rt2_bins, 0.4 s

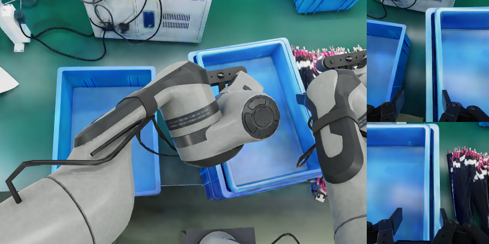R 435 -481 402, 35 6 -93, 16 -99 0, 61. L 395 -190 399, 35 6 -93, 17 -99 0, 62. Camera 142 -46 1167, 28 -10 -96, -4 -100 9

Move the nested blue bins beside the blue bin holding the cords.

0 131 119 128 127 126 130 77 125 118 128 128 126 128 77
